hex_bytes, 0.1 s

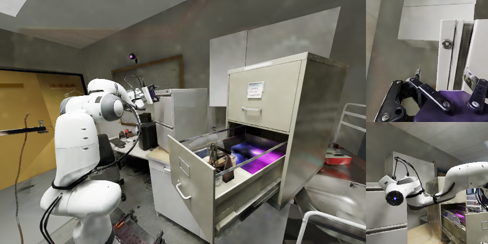R -201 -28 1092, 77 -26 58, 21 97 15, 83. Camera 639, -1 24 97, 100 5 0

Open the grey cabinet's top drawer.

80080E847800800800000
